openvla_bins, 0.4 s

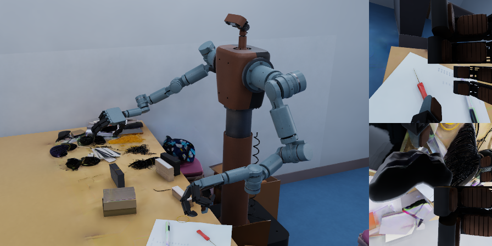R -467 58 2325, -35 73 58, 92 15 36, 106, tips -72 -55 119, -107 -175 113, -83 -188 109, -14 -81 61, 5 -92 53. L 54 332 1426, 20 96 -19, -75 2 -66, 37, tips -73 78 105, -76 124 112, -53 136 111, -12 83 61, 8 91 52. Camera 893, 0 -94 -34

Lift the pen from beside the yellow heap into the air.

129 129 126 128 128 128 193 129 128 128 128 128 128 128 128 128 128 128 128 128 128 128 128 128 128 128 128 128 66 128 128 128 128 128 128 128 128 128 128 128 128 128 128 128
